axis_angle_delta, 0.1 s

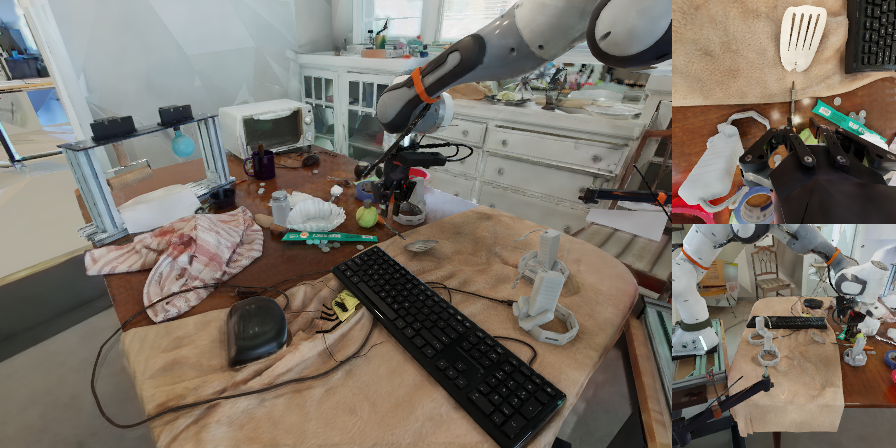R 659 -231 59, 1 20 -98, 50 85 18, 33. Camera 362 534 504, 45 -73 -51, -86 -51 -2

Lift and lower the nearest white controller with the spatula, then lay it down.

position: -2.2 1.1 6.2; rotation: -0.42 0.70 -0.57 0.1; gripper: 7.3
